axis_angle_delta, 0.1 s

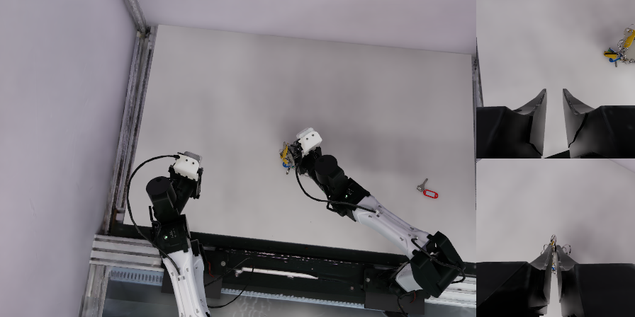R 345 52 174, 71 60 -37, 65 -76 1, 1. L 242 315 232, 87 -24 -43, -26 -97 2, 19. Camera 11 173 1369, 23 3 -97, 11 -99 0

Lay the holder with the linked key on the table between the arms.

right position: -1.1 0.3 0.4; rotation: -0.37 0.76 -0.53 2.8; gripper: 0.0
left gripper: 2.0
